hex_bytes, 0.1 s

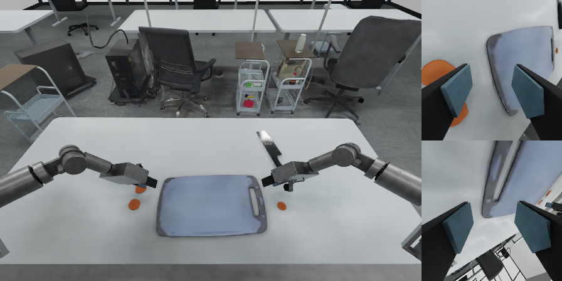R 223 659 405, -60 79 13, -77 -53 -35, 52. L -237 663 401, 56 81 16, 82 -51 -28, 50. Base. Camera 729, 0 73 69, 100 0 0

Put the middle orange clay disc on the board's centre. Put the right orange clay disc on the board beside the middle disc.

8347FC7DA81F80A7195C17CC7E97D383780E897509800800800
